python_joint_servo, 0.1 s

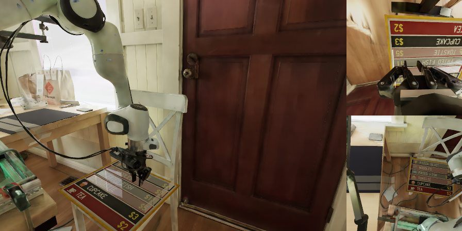R joints -14 62 -3 -115 47 173 -64, 419 -187 -177, -5 7 -100, -4 100 7, 40. Camera -20 -708 325, 77 57 -29, 59 -81 -1
arm.servo_j([-0.249, 1.086, -0.060, -2.008, 0.823, 3.016, -1.121])
arm.gripper.move(0.040)

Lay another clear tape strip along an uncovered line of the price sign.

arm.servo_j([-0.094, 0.911, -0.028, -2.174, 0.953, 2.869, -1.126])
